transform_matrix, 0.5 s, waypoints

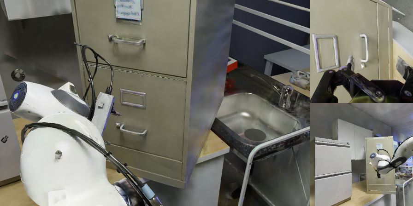R 647 -201 283, 35 -67 -66, -43 51 -75, 79. Camera -130 -13 839, 79 -33 -51, -39 -92 0
matrix: -0.833 -0.426 0.354 0.647 -0.544 0.511 -0.665 -0.201 0.103 -0.746 -0.658 0.283; gripper: 0.079

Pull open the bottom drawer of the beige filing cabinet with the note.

matrix: -0.806 -0.454 0.379 0.663 -0.576 0.455 -0.680 -0.205 0.136 -0.766 -0.628 0.290
